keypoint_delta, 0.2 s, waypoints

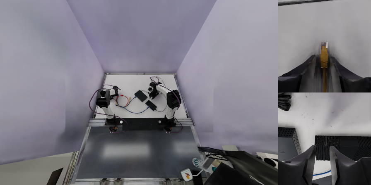R 153 898 452, 0 100 0, 71 0 -70, 22. L -425 935 477, -85 52 6, 8 1 100, 27. Camera 954, -1 86 52, 100 1 0

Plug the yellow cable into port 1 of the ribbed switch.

R500500500503500497497500503 L500502501503504505502505496
